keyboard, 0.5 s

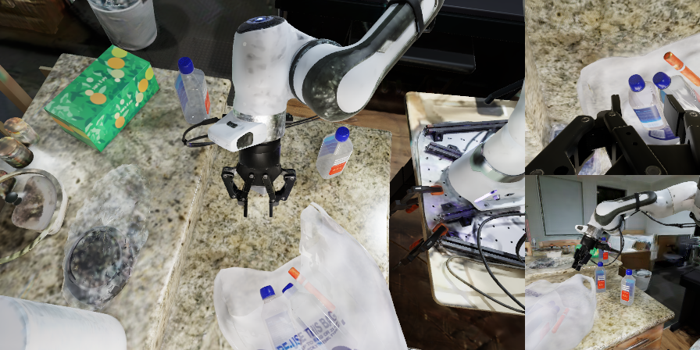R 0 631 235, -2 85 -52, 100 0 -4, 46. Camera 808, 1 90 44, 100 -1 0

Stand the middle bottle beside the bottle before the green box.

> d7 r30 w64 i2 e21 l1 z15
